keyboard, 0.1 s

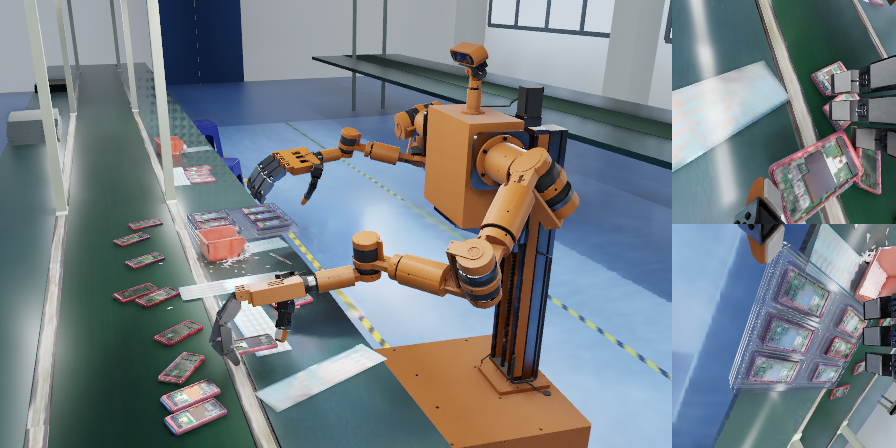R -174 742 2331, -6 98 21, 97 11 -23, 114, tips -129 -30 147, -227 -163 111, -205 -196 107, -177 -221 95. L -168 798 1355, 24 96 -12, -52 3 -85, 87, tips -128 44 141, -197 161 110, -151 173 126, -122 196 114. Base. Camera 872, 0 34 94, 100 0 0

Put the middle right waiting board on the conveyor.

L> a6 s24 q1 x2
